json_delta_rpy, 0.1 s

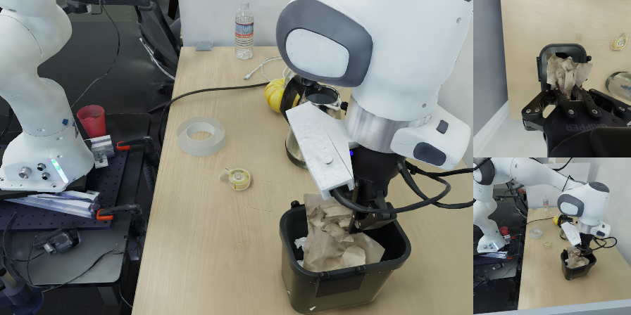R 536 -438 199, -1 1 -100, -1 100 1, 34. Camera 311 -756 656, 12 71 -69, 99 -16 0

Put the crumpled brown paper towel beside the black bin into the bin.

{"arm": {"position": {"x": 0.2, "y": 0.1, "z": -6.6}, "grip": 0.00}}
